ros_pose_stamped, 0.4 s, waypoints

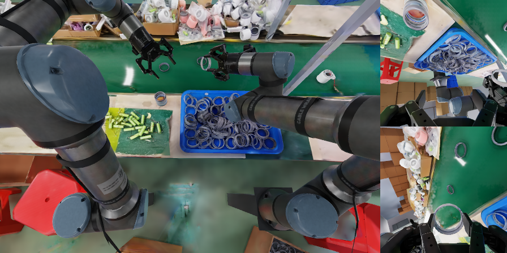R 577 -66 206, 50 69 -52, -51 -25 -82, 57. L 513 102 227, -55 -63 -55, 68 -72 15, 87. Camera 67 8 756, 37 0 -93, 0 -100 0
right_pose: {position: {x: 0.5772, y: -0.0661, z: 0.2062}, orientation: {x: -0.785, y: 0.379, z: -0.085, w: 0.483}}
right_gripper: {position: 0.0566}
left_pose: {position: {x: 0.5129, y: 0.1018, z: 0.2271}, orientation: {x: 0.833, y: 0.290, z: -0.410, w: 0.234}}
left_gripper: {position: 0.0872}

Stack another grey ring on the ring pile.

right_pose: {position: {x: 0.5266, y: -0.0015, z: 0.2781}, orientation: {x: -0.723, y: 0.253, z: -0.154, w: 0.624}}
right_gripper: {position: 0.0167}
left_pose: {position: {x: 0.5177, y: 0.0771, z: 0.2844}, orientation: {x: 0.695, y: 0.337, z: -0.550, w: 0.317}}
